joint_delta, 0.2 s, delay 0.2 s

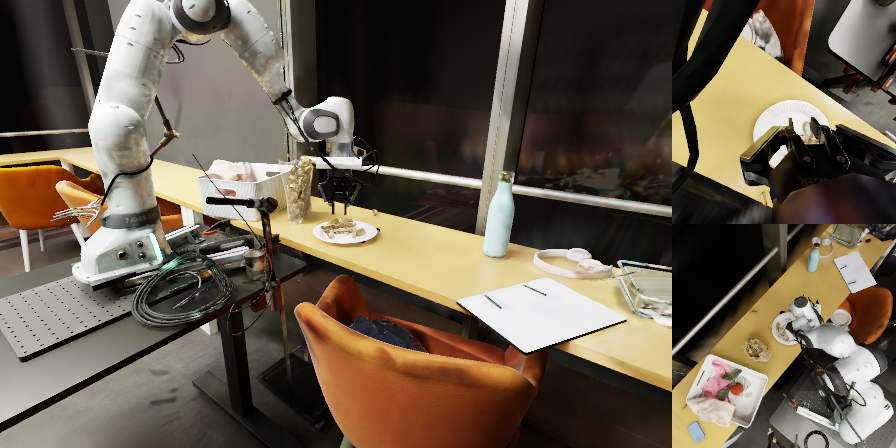R joints -16 25 -7 -119 -2 141 -55, 521 -242 115, -8 -6 -99, -57 82 0, 36. Camera -306 -961 466, 70 62 -34, 66 -75 -1

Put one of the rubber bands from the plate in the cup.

R451637551630551541447498
